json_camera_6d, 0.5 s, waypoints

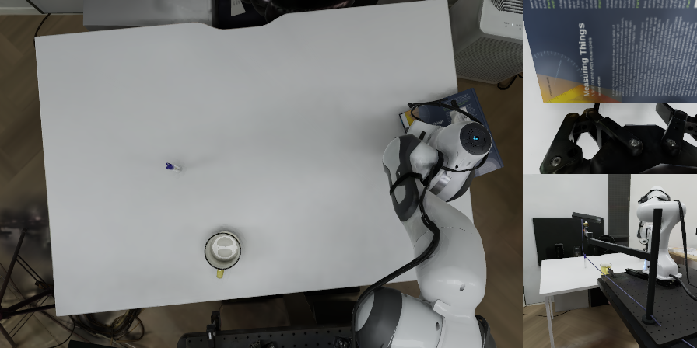R 425 -55 1221, -2 5 100, 33 94 -4, 84. Camera 1237, 1 -4 -100
{"arm": {"position": [0.425, -0.055, 1.221], "rotation": [0.942, -0.334, 0.037, 0.335, 0.941, -0.040], "gripper": 0.084}}

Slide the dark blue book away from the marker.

{"arm": {"position": [0.444, -0.056, 1.221], "rotation": [0.941, -0.338, 0.027, 0.338, 0.940, -0.036], "gripper": 0.084}}
